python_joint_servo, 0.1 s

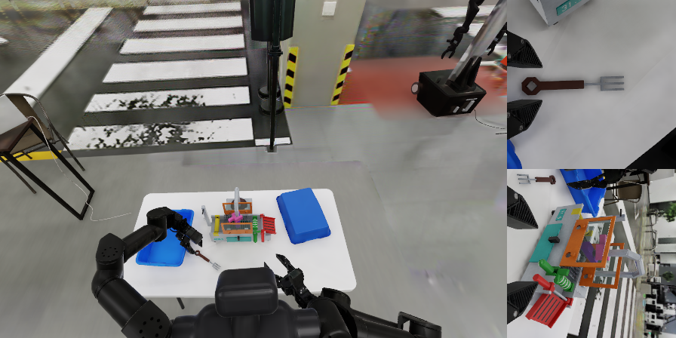R joints 39 -71 23 -144 -31 -6 -29, 297 -109 209, 81 50 -32, 52 -85 1, 59. L joints -87 53 -112 -81 7 -14 -63, 423 258 78, -16 -21 -96, -78 62 0, 37. Camera -77 -35 1304, 64 -1 -77, -5 -100 -2
right.servo_j([0.672, -1.232, 0.401, -2.515, -0.550, -0.097, -0.506])
right.gripper.move(0.059)
left.servo_j([-1.511, 0.932, -1.957, -1.416, 0.127, -0.253, -1.104])
left.gripper.move(0.037)

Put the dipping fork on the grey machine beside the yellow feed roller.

left.servo_j([-1.509, 0.933, -1.960, -1.418, 0.124, -0.247, -1.100])
